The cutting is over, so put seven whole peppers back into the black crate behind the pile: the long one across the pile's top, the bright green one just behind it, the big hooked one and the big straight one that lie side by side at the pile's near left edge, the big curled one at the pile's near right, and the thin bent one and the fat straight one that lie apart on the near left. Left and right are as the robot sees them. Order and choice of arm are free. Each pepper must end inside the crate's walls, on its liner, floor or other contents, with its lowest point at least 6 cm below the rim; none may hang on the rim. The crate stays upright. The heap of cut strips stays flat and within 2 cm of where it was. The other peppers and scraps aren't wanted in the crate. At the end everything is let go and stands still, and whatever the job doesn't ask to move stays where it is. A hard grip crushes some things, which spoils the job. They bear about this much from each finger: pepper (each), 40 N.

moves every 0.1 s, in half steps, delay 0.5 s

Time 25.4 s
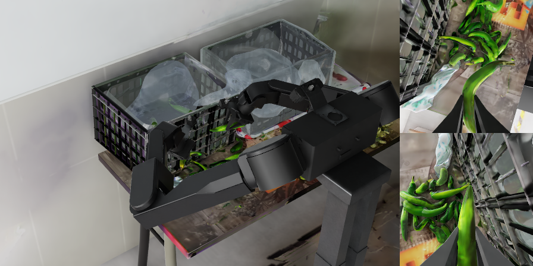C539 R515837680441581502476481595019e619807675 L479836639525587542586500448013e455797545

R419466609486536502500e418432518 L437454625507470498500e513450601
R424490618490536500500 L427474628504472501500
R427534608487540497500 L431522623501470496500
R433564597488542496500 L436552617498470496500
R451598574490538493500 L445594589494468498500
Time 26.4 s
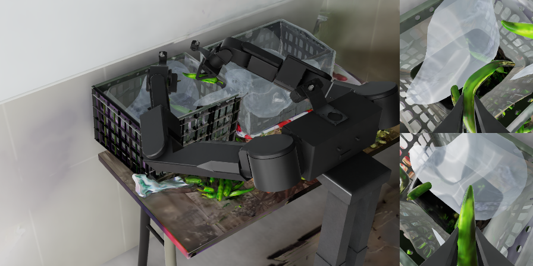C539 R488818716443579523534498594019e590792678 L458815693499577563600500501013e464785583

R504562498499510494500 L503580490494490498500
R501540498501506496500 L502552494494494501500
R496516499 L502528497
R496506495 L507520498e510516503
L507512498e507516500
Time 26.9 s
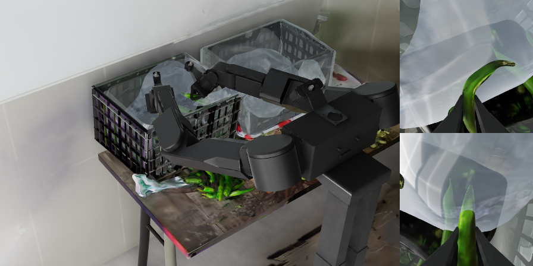C539 R486845721451582530554501584019e579796672 L455843698487579559597499523012e474790594

R497500498 L511514499499498494500
R496498499 L508512499
R496498499 L510510500
R495496496 L507508500
R496496499 L504506498
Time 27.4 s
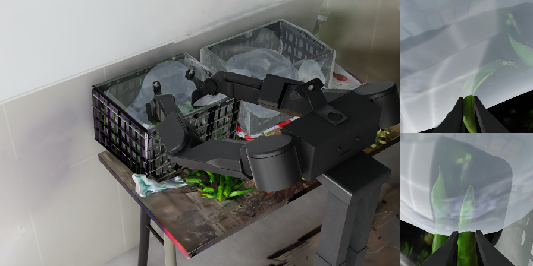C539 R487850721453582531557501582019e578798670 L453848698483580557597501526012e477793596

hold
hold
hold
hold
hold
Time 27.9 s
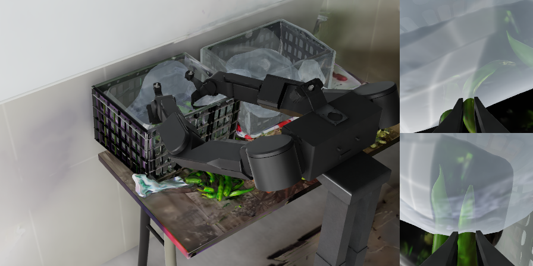C539 R487850721453582532556500583019e577798670 L455850698485581557597500526012e478794596

R500498500500500500520 L498500499500500500521
R500498500500500500520 L498500499500500500521
R499498502500500500512 L498500499500500500513
L498500499
R502480501 L498480499
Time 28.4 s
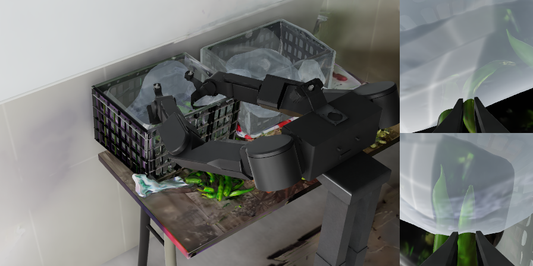C539 R486850720453583532556500583019e577798670 L455850698485581557597500526012e478794596

R500460500 L501462498
R498416496 L504416498
R509386502502500501500 L502384494
R518356496 L517352488506506502500
R523342483504498505500 L533338483504508501500
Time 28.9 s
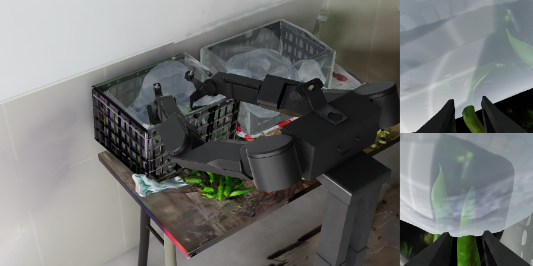C539 R487851720455584531557500582038e578797671 L455850697485582555597500526032e477794595

R540358455502494504500 L559336469508512503500
R557376438500494503500 L579352452508514503500e469492461
R579420420499492502500 L600410428505516504500e475514453
R595462406498492499500 L610454415503514502500
R600528403496492495500 L615526409494518501500
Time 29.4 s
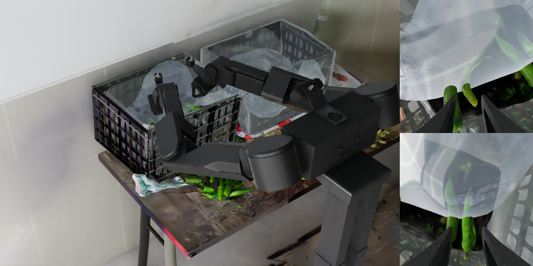C539 R491827716459586530557498582038e585795674 L459830691486586550596500527033e471793588

R596560407498492493500 L616560415494518501500
R589594420496492489500 L603588425492516501500e496534462
R579612430494490491500 L593600435493516500500e496526466
R569630442492494491500e572536485 L571612441490514503500
R568634457493496490500e568524487 L570624448490512500500
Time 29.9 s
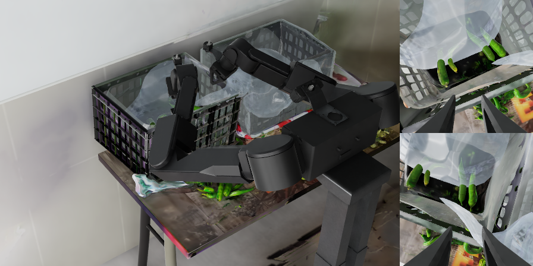C539 R510811698460588527556500583038e601797678 L480811673490586551598500520033e465795579

R566632470495496486500 L568636454488512499500
R558638467491498488500 L563634460488512499500e526548482
R554646469490496487500 L553632467490510500500e527542488
R556642483493500487500 L547634471488508499500
R552622495494504488500 L541620473488506499500
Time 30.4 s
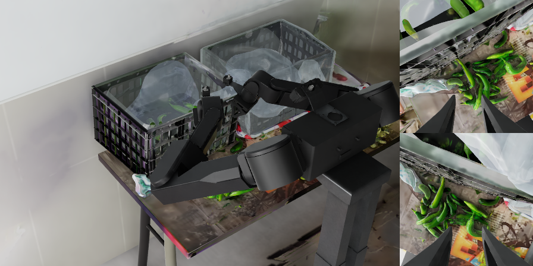C539 R528838683465591523552498586038e619806676 L501837658495589546599501510033e468807570

R543604493493502490500 L536604480490506500500
R532574497493502492500 L520568490494502501500
R525556497495502494500 L512548494
R518532496496502495500 L508526499
R513518493495502496500 L506512499
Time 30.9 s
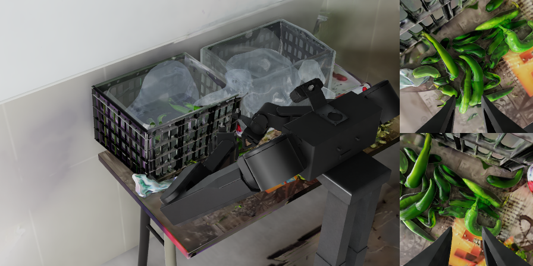C539 R537868677469593519549499587038e627815670 L514869650499591540600500502033e474819566

R506510492 L504504501
R506510492 L503502502
R506510492 L503502502
R509510492 L503504502
R506508495 L503502502
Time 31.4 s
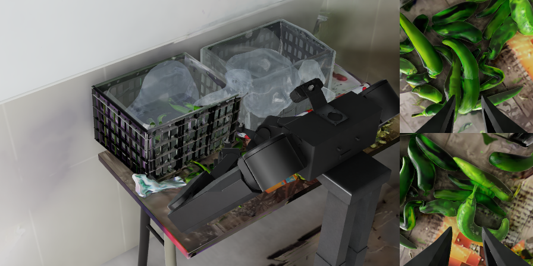C539 R540878677473594518549498587038e629818667 L516879648499592538600500502033e479824565

R504504498
hold
hold
hold
R502506501500496500500 L501506506
R500514503500492500500 L503512510
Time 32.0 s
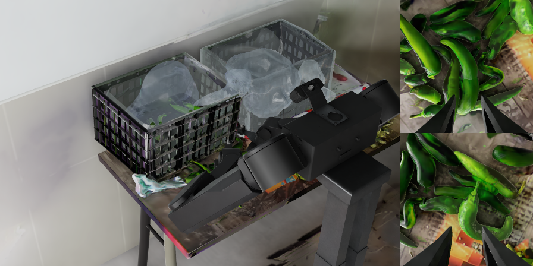C539 R541880676473595516550499587038e629818667 L517879649499592538600500502033e479824565

R501516506501494498500 L504516511498498499500
R502516507501496498500 L504516508
R499516504500494500500 L501518508
R498516506 L499520504497498498500
R497518508501496498500 L499522504
R494516505 L501520506
R490516503 L502520504
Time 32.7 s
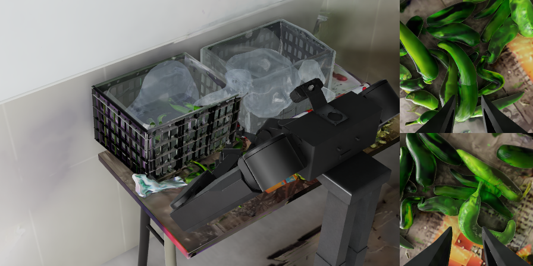C539 R541882676472595515545500589038e629818667 L517882651499592539600500502033e480824567

R489514501 L503522502498496499500
R487516500 L502524501
R489514501 L503526500
R492508501 L501518496
R493502500 L500512493
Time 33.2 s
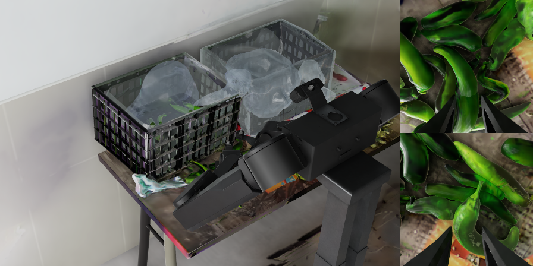C539 R541887678472595514543499590038e628818667 L517885653499592538600500502033e482825569

R494498498 L502508491
R492498497 L503508492
R492498497 L503508492
R492498497 L503508492
R494496498 L502506494
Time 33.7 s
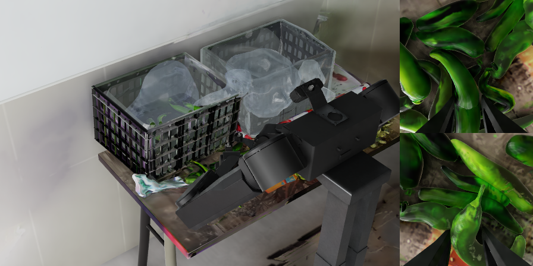C539 R540890678473595514543499590038e627819666 L517888655498592538600501503033e484826570

R496496499 L500502497
hold
R497498500
hold
hold
hold
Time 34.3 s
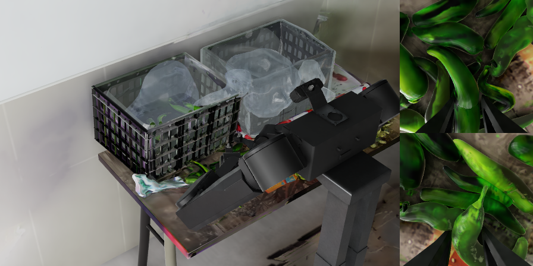C539 R540890678472595514543499590038e626819666 L518889654499593538600500503033e484826570

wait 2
R499498502500498500495 L498502499500500500495
R499498502500498500495 L498500499500500500495
R499498504500500500491 L500500500500500500491
R500498503500500500491 L501500498500500500491
R502500501500500500491 L500500500500500500491
R502500501500500500491 L500500500500500500494
R502500501500500500491 L500500500500500500495
R502500501500500500491 L500500500500500500495
R502500501500500500495 L500498500500500500505
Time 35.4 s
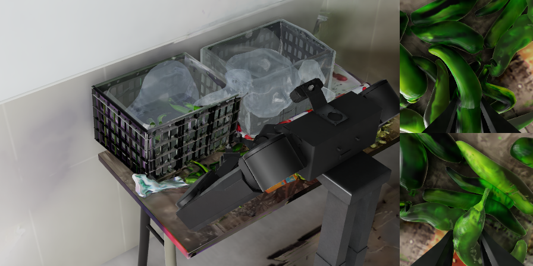C539 R539890678472595513542500591026e626819666 L518889654499593537600500503022e484826570

R502500501500500500495
R502486501500500500495 L500484500
R500470503500500500505 L500468500
R495434504 L495430506
R494404508504500505500 L487398510506502502500
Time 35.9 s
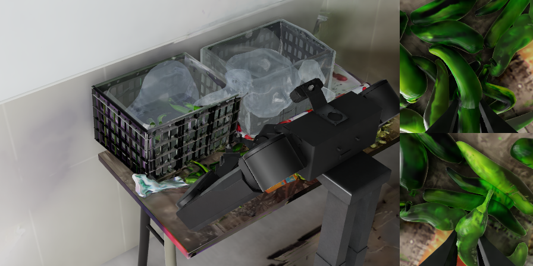C539 R539890678472595513542500591020e626819667 L518889654499593537600500503022e484826570

R483370509506498509500 L472354527513502503500
R477350507504496511500 L463328535518502503500
R464338508507494518500 L454320538520502503500
R464338508508496519500e495458526 L454326530520504503500
R464346508508496516500 L445332529520502503500
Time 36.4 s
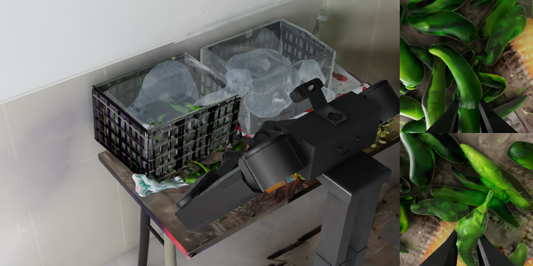C539 R539878677474596513542499591020e627815670 L519880650501595532600498504021e480822570

R460348510508494516500 L443332529520500503500
R447350520508496519500 L429338537519500505500
R435354526509496522500e456426537 L423344544522500504500
R417376540507494518500e442420533 L401364557519498505500e455398506
R412394566510496513500 L385386568515496504500e461396508
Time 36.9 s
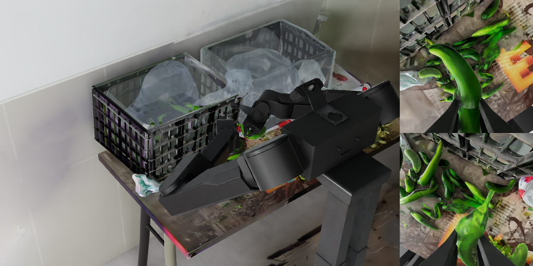C539 R533845679465593515540500592020e626805676 L509847655501591540600498503021e470810571

R402438586504502511500 L357414582513490510500
R396464597503502510500 L362444588509492504500
R398494611501508506500e408456498 L361478593506488502500
R400512615499512504500e399456491 L368490600506488499500
R418566601497516498500 L386534589503484500500
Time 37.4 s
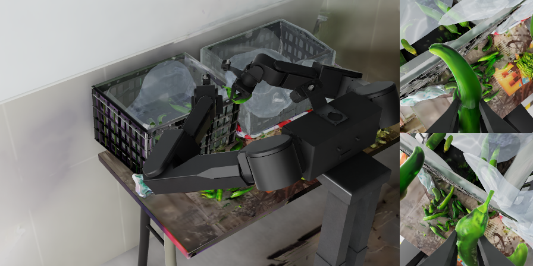C539 R516811688451585519534499594020e614789683 L492814667502585552600498499021e461793573

R430608585495522496500 L390570577500474500500
R462642556496526492500 L422612543494472501500
R486654537496528489500 L446632521492470501500
R503646512496522489500 L478618506493478500500
R512632501494520488500 L493620492488482499500
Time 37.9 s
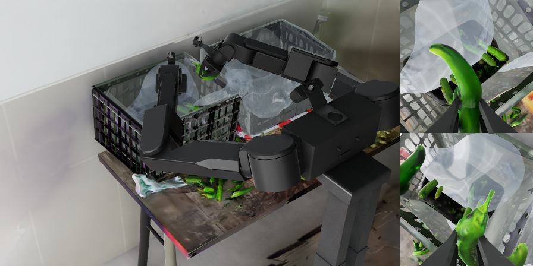C539 R488808711443579522535499594020e593781682 L463812689499580559600499503021e462781582

R511588496498512493500 L500580493494488501500
R508558496499508494500e487532480 L500544497496492502500e520524510
R505534496 L500512503
R500522490 L506504505
R500514493 L505502504
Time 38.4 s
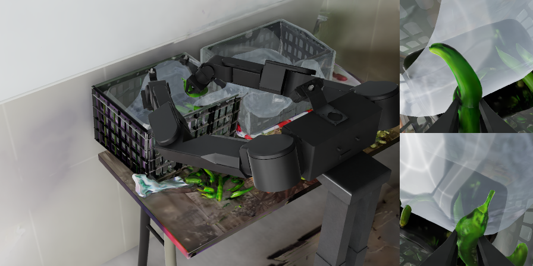C539 R482838719450581530552501585020e577785675 L452840696488582556597498523021e471784593

R502510494 L505502504
R502510494 L505502504
R502510494 L505500504
R501510496 L505500504
R500506497 L505500504
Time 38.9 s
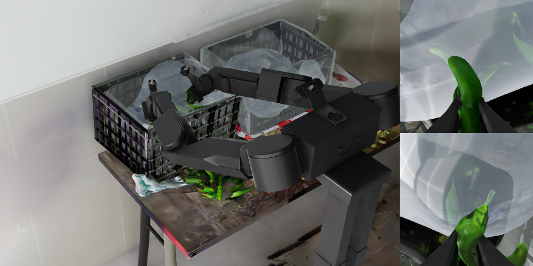C539 R483844719453582532555499583020e575790672 L451845695485583554596500527021e474789594

R498502496 L506500502
L506500502
L505498504
L503500502
hold
